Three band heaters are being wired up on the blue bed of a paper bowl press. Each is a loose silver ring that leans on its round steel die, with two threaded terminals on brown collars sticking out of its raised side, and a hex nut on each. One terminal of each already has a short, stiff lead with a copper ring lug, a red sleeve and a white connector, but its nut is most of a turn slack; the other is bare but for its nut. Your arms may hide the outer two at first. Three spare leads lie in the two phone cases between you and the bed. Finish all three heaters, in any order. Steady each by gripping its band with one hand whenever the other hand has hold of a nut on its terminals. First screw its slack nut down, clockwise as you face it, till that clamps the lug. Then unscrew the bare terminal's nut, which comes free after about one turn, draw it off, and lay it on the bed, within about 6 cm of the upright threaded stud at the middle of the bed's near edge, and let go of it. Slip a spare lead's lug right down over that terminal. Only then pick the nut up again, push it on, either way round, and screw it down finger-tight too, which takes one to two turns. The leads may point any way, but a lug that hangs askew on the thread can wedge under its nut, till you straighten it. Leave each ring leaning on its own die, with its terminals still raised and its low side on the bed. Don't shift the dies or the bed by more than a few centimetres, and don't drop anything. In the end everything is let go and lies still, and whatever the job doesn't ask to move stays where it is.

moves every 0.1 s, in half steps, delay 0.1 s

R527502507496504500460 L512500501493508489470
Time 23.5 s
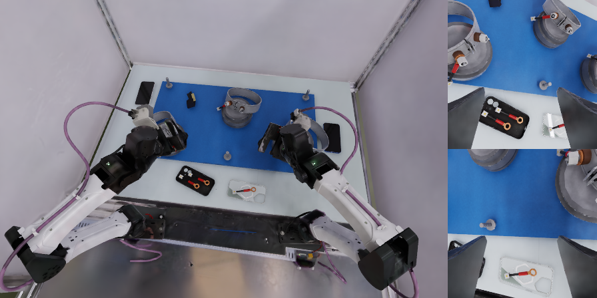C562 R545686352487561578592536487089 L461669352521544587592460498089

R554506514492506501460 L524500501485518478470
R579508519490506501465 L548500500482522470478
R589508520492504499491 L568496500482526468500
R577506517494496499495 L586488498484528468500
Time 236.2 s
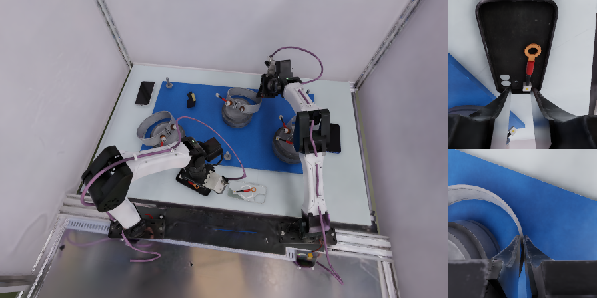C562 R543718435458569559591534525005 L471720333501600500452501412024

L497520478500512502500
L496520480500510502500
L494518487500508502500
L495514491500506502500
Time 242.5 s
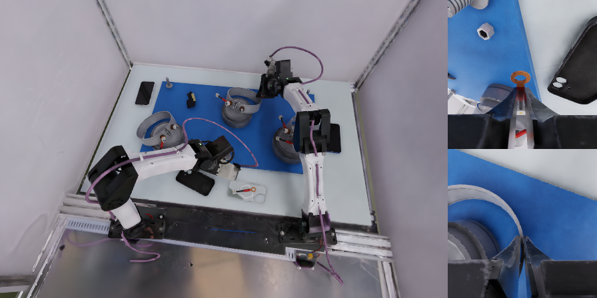C562 R543718435458569559591534525005 L484714353507591541468541415008

L568448601542478477493
L566446601542478477493
L566446599541478475493
L568444599543478475493
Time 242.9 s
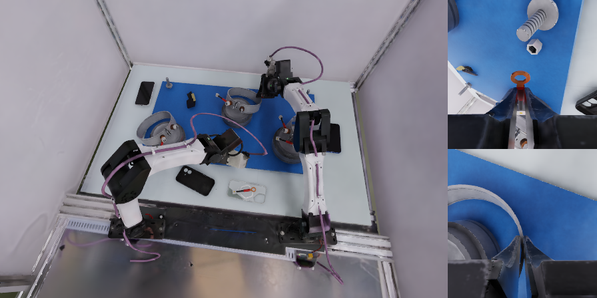C562 R543718435458569559591534525005 L493712365509584554476554419008

L570442598545478472493
L568442593543480473493
L568442595547478468493
L568440597548478466493
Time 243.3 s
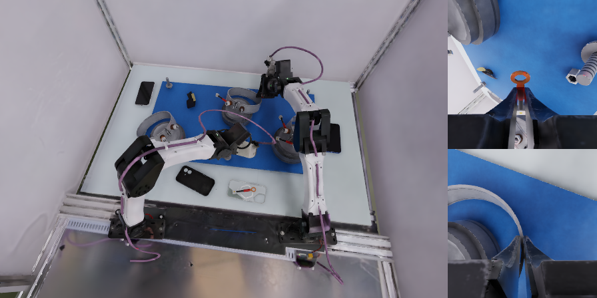C562 R543718435458569559591534525005 L503710377512573567486568428008

L558442584545480468493
L556442582544480466493
L549440575544480466493
L547440573544482466493
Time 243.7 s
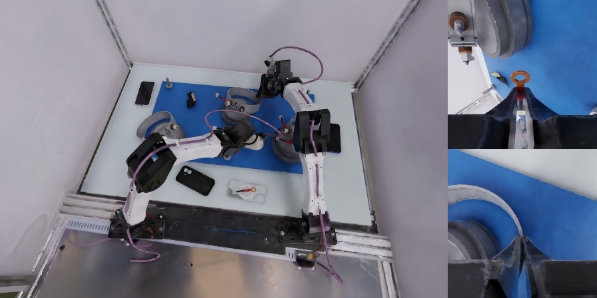C562 R543718435458569559591534525005 L509710384514564576495577436008

L535442556537484471493
L528444551535486472493
L526444549535486472493
L526446549535486470493
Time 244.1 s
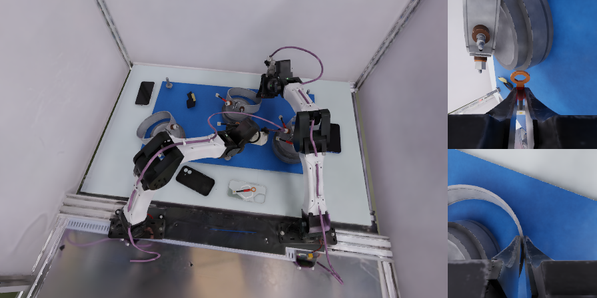C562 R543718435458569559591534525005 L512709390516554583503583445008

L522454546531486472493
L517456538527488477493
L514456537524490479493
L512458535520490483493
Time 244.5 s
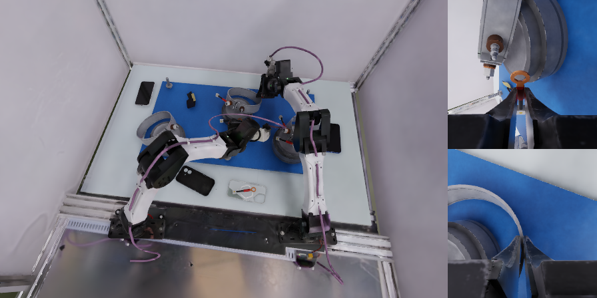C562 R543718435458569559591534525005 L514709393517547587510587451008

L510462533516492486493
L508462533514492486493
L510456529514492486493
L513452525514492486493
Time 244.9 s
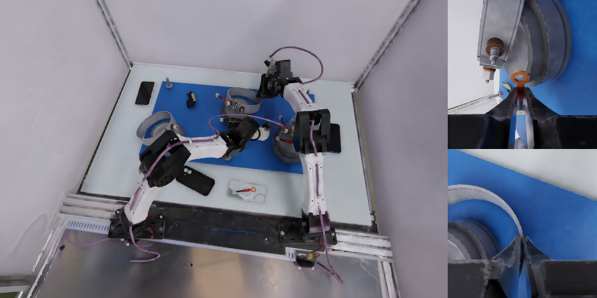C562 R543718435458569559591534525005 L514710395516546587510587452008

L515452520514494486493
L512456517514494486493
L510458515512494486493
L510458515512494486493
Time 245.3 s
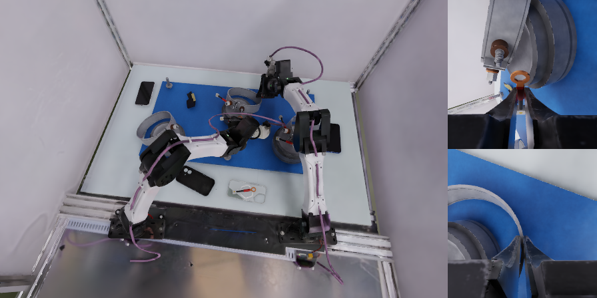C562 R543718435458569559591534525005 L514709396516545588511587453008

L510462515513494488493
L507468511511496491493
L505482507507498493493
L500494502
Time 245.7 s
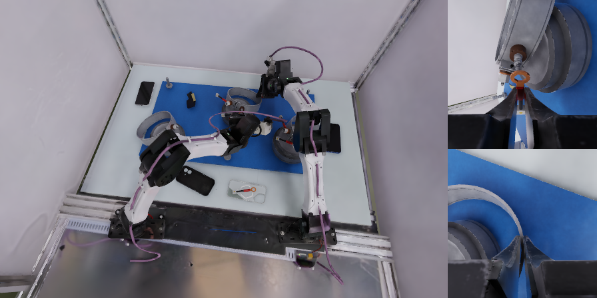C562 R543718435458569559591534525005 L516704398516539590517589458008

hold
L498504498
L498504498
L498504498
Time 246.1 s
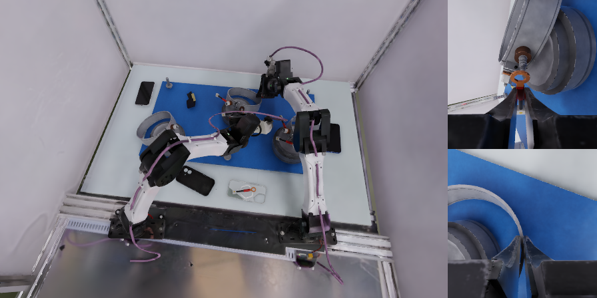C562 R543718435458569559591534525005 L516703398517539591518589459008

L498504498
L498504498
L498504498
L498504498
L498504498
L498506500
L500506504
L499510506
L499512508498498500493
L501512508
L505512507
L507512507
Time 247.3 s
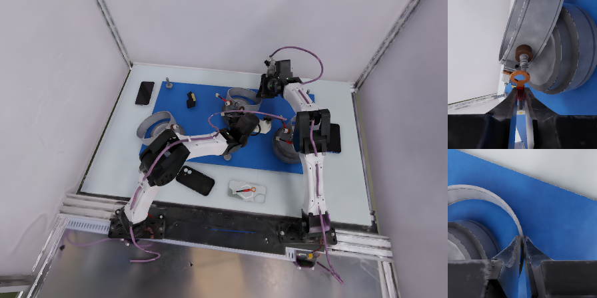C562 R543718435458569559591534525005 L515704399516539591517589459008

L507510509
L509504511
L510498513502500498493
L512496513
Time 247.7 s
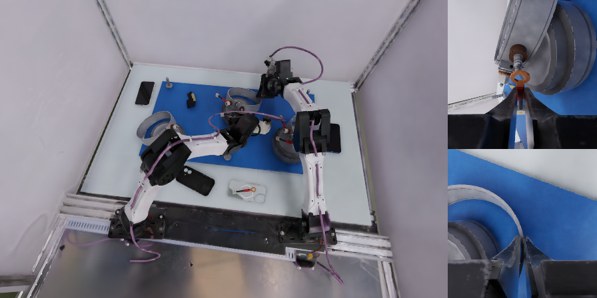C562 R543718435458569559591534525005 L515706400515539591517589458008

L511496509
L511496509
L511496507
L511496507
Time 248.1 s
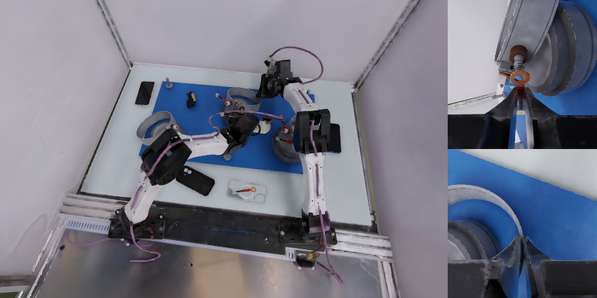C562 R543718435458569559591534525005 L515706400515539591517589458008

L509496507
L506498503
L504498502
hold
